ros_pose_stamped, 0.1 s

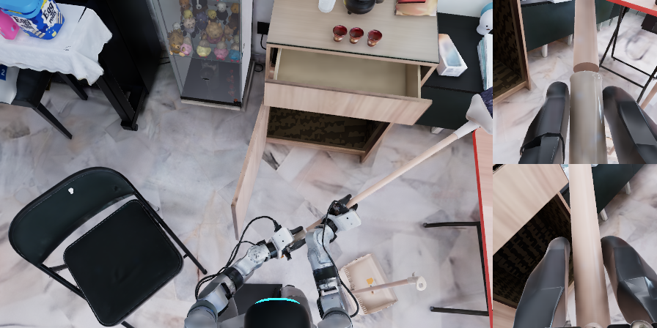R 367 -272 826, 68 -68 -28, -73 -57 -38, 22. L 279 -132 765, 41 -87 -26, -87 -47 18, 22. Camera 75 39 1869, 37 1 -93, 0 -100 -1
right_pose: {position: {x: 0.3672, y: -0.2719, z: 0.8265}, orientation: {x: 0.663, y: -0.448, z: 0.589, w: 0.112}}
right_gripper: {position: 0.0215}
left_pose: {position: {x: 0.2793, y: -0.1322, z: 0.7648}, orientation: {x: 0.707, y: -0.359, z: 0.482, w: 0.372}}
left_gripper: {position: 0.0215}

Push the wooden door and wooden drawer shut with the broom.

right_pose: {position: {x: 0.3683, y: -0.2717, z: 0.8255}, orientation: {x: 0.665, y: -0.444, z: 0.590, w: 0.110}}
right_gripper: {position: 0.0000}
left_pose: {position: {x: 0.2777, y: -0.1337, z: 0.7665}, orientation: {x: 0.705, y: -0.363, z: 0.481, w: 0.374}}
left_gripper: {position: 0.0000}
